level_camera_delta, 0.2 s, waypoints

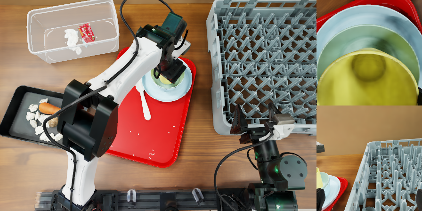R 263 596 186, -10 5 99, 99 11 9, 94. L 30 694 353, 16 97 20, 78 0 -63, 76. Camera 789, 0 95 31, 100 0 0

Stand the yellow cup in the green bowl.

R500500500500500500501 L496503495500500501493
